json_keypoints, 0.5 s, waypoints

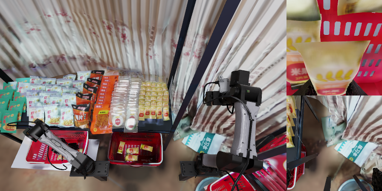R 273 -349 752, 46 1 -89, 1 -100 -1, 94. L 163 506 170, 15 -18 -97, 99 6 14, 33. Camera -154 32 1415, 56 -2 -83, 0 -100 2
{"right": {"points": [216.9, -350.5, 858.4, 272.0, -291.8, 752.7, 273.1, -405.7, 751.5]}, "left": {"points": [145.9, 528.1, 286.6, 189.7, 508.1, 173.5, 137.2, 504.9, 166.3]}}

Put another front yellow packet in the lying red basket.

{"right": {"points": [216.7, -350.4, 858.5, 271.9, -291.6, 752.9, 273.0, -405.6, 751.6]}, "left": {"points": [155.7, 524.2, 276.5, 215.6, 503.0, 168.4, 144.7, 497.7, 154.5]}}
